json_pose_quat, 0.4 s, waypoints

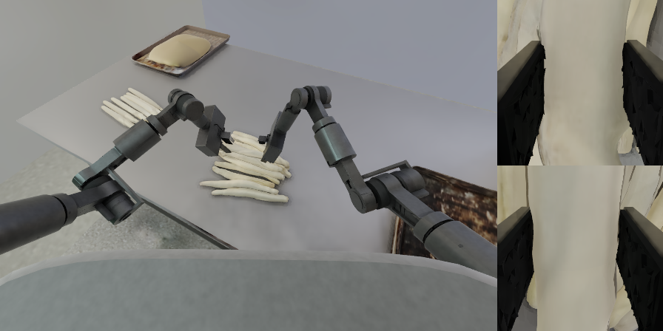R 607 -52 130, 12 25 -96, 96 -26 6, 32. L 651 101 134, 21 -37 -91, -96 12 -27, 28. Base. Camera 63 -2 808, 59 2 -81, 1 -100 -1
{"right": {"position": [0.607, -0.052, 0.130], "rotation": [0.061, -0.783, -0.607, -0.124], "gripper": 0.032}, "left": {"position": [0.651, 0.101, 0.134], "rotation": [0.040, 0.627, -0.749, 0.212], "gripper": 0.028}, "base": [0.000, 0.000, 0.000]}

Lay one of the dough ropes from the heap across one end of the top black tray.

{"right": {"position": [0.618, -0.062, 0.148], "rotation": [0.054, -0.775, -0.615, -0.131], "gripper": 0.028}, "left": {"position": [0.657, 0.091, 0.150], "rotation": [0.033, 0.630, -0.744, 0.220], "gripper": 0.025}, "base": [0.000, 0.000, -0.001]}
